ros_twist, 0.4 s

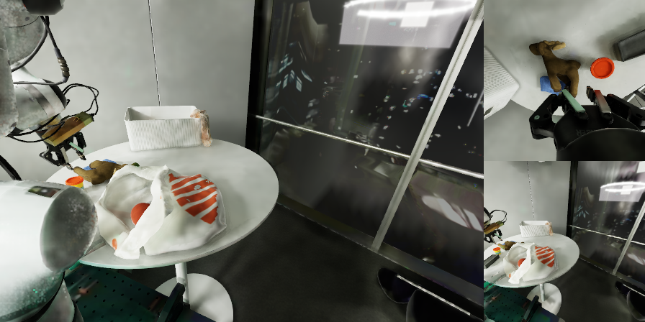R 387 467 87, 31 3 -95, -95 -1 -31, 50. Camera -60 -342 488, 84 32 -44, 38 -92 6

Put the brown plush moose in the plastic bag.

twist: {linear: {x: 0.017, y: 0.010, z: -0.058}, angular: {x: 0.00, y: 0.00, z: 0.00}}
gripper: {position: 0.050}
